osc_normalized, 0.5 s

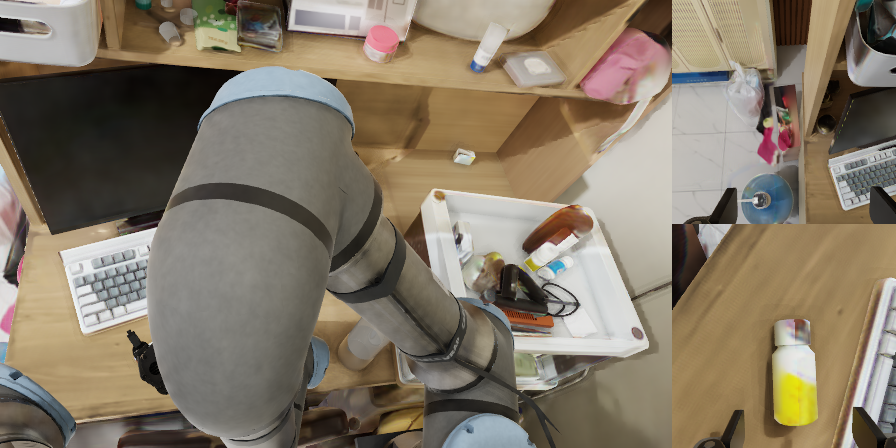R 301 37 63, 29 25 -92, 76 53 38, 75. L 373 368 627, 49 2 -87, 2 -100 -1, 88. Camera -7 10 947, 51 -29 -81, -16 -96 24

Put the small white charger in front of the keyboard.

[0.439, -0.674, 0.074, -0.041, 0.448, 0.239, -0.71, 0.000, 0.000, 0.000, 0.000, 0.000, 0.000, -1.00]
